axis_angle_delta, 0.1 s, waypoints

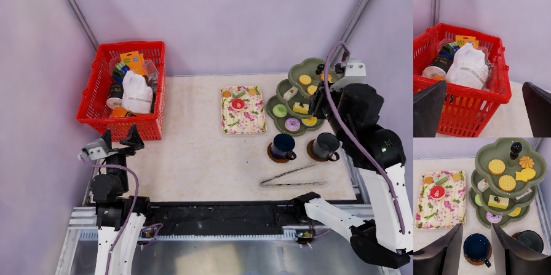R 256 -279 424, 96 -5 -29, -6 -100 -1, 33. L 206 323 345, 94 15 31, 7 -97 25, 86. Camera -170 27 954, 49 3 -87, 0 -100 -4

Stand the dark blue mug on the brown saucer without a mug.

right position: 0.3 0.3 -0.8; rotation: -0.38 0.92 -0.01 1.7; gripper: 3.4
left position: 0.0 0.0 0.0; rotation: 0.19 -0.43 0.88 0.1
